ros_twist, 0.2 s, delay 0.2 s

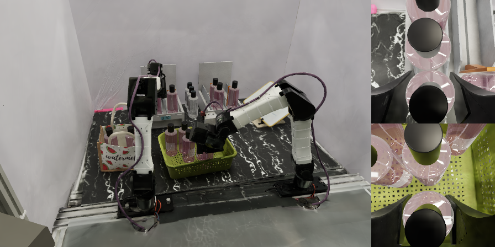R 189 38 98, 82 2 -57, 3 -100 1, 51. L 555 226 176, 85 2 -53, 2 -100 0, 51. Camera -653 264 776, 83 -14 -54, -16 -99 0

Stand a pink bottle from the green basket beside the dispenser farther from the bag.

right_twist: {linear: {x: 0.000, y: 0.000, z: 0.000}, angular: {x: 0.00, y: 0.00, z: 0.00}}
right_gripper: {position: 0.009}
left_twist: {linear: {x: -0.007, y: -0.005, z: -0.009}, angular: {x: 0.01, y: 0.04, z: -0.03}}
left_gripper: {position: 0.070}
